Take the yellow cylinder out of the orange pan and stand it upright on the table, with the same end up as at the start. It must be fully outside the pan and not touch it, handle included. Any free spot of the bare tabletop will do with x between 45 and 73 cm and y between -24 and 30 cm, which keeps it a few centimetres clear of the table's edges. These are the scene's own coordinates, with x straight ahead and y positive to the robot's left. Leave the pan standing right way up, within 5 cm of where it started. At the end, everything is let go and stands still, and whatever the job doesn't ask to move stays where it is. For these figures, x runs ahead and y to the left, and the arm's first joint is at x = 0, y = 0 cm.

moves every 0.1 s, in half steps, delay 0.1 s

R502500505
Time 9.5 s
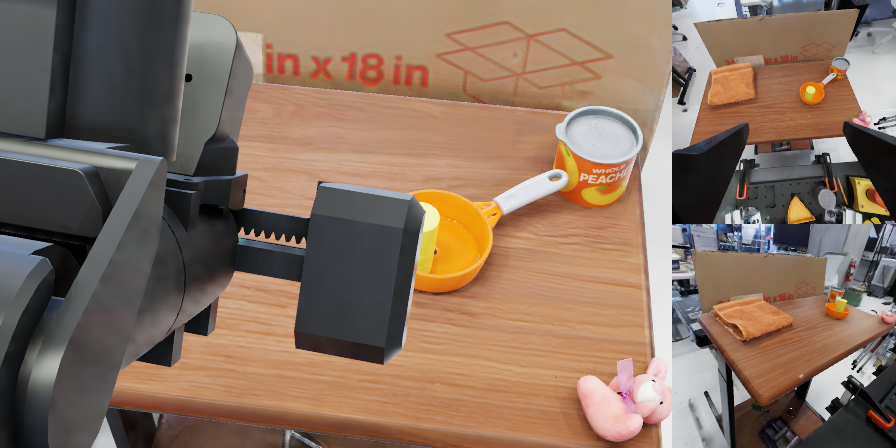C550 R489587324515565574598501479086

R509504521497502501500
R516508541495502502500
R526514560493504502500
R535526576491504501500
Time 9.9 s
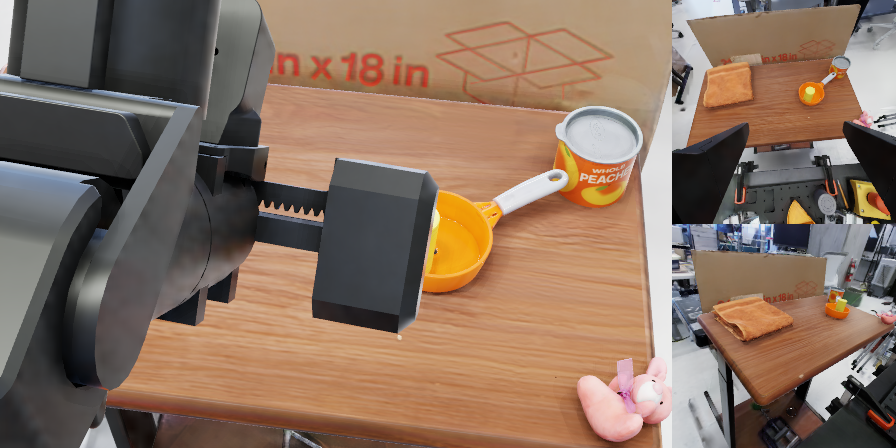C550 R491589330516568572598501478086

R544538590488506502500
R549552599486506503500
R555566601486506503500
R557580600488508504500
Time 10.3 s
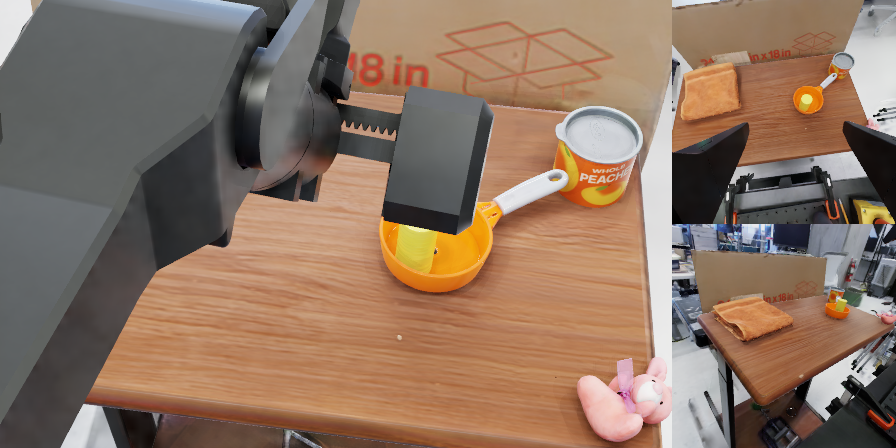C550 R500599348517574565597500474086

R560592594488508504500
R557598585488506504500
R553598572488506504500
R546594559490506505500
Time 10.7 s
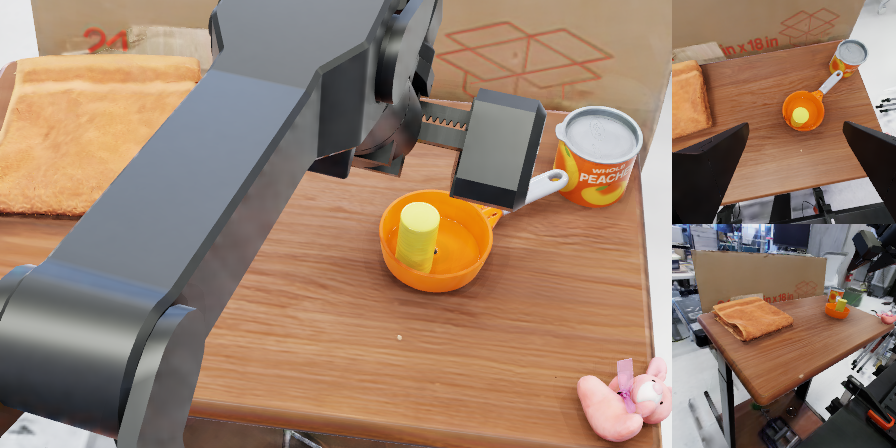C550 R512619365518581556595500469086

R538584545490504503500
R529564531493502502500
R519536518
R505512509
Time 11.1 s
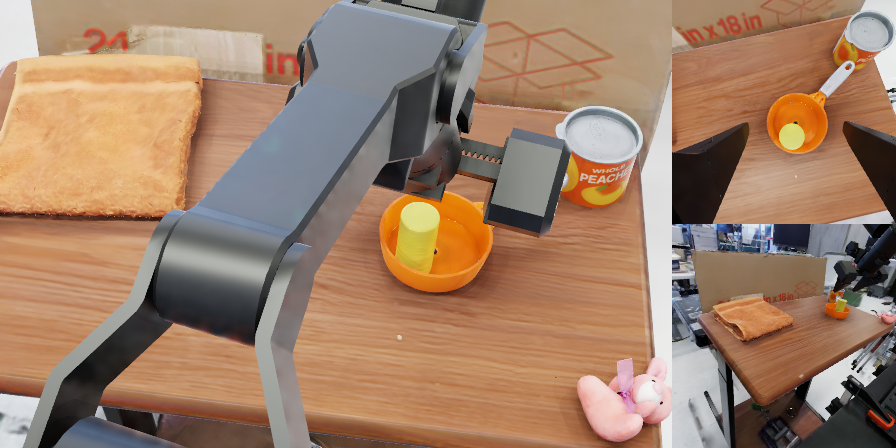C550 R519635372518585550594500467086

hold
R501496503
hold
hold
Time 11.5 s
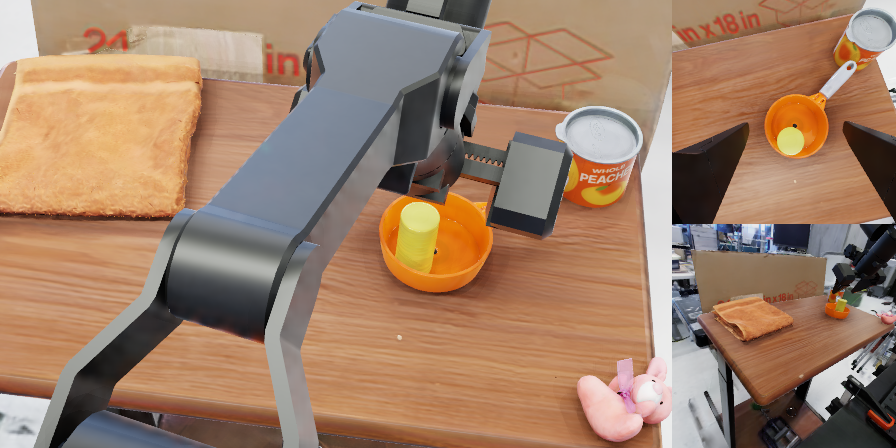C550 R519636373518584551594500467086

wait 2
R495504491500502500479
R489512483500502500479
R488514482500500500492
R491508486500500500510
